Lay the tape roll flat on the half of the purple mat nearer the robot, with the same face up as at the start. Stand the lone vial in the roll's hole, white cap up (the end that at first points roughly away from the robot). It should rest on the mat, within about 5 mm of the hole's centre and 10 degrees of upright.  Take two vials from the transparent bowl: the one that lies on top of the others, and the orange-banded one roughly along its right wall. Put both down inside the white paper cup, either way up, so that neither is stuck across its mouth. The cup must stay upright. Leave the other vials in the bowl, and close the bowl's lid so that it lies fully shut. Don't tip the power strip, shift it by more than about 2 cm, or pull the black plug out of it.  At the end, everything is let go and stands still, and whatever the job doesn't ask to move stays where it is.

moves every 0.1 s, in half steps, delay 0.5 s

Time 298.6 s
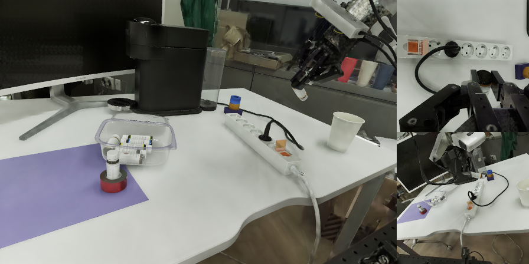C525 R569533413459588525466460585022e564406306

R609488547483534530490
R609486547484534532490e559554563
R609486547484534532490e564558560
R608484549484534532490
R605484549484532532490
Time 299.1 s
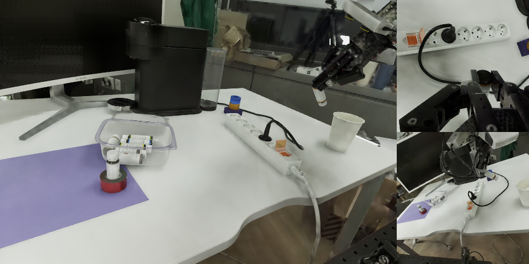C525 R586533418448582522490468594022e569413318

R579484541489524523490
R572486540491522519490
R564484538492520517490
R559480536492518517490
R556480531496516516490
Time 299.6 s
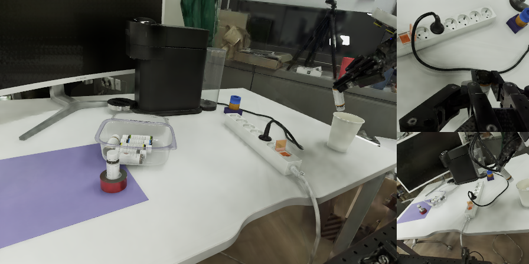C525 R603534423438575523514481597022e577422329

R552484527496514513490
R545486523499512510490
R540486521499510510490
R536486520500510508490
R536484520500510508490
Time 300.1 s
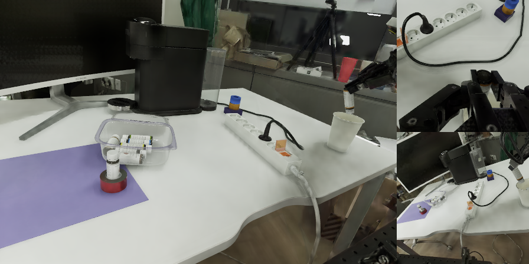C525 R613535427432570524526493596022e585431335

R536484517502510507490
R533482517502508507490
R530478515504508507490
R526474513506506505490
R523472513506506503490
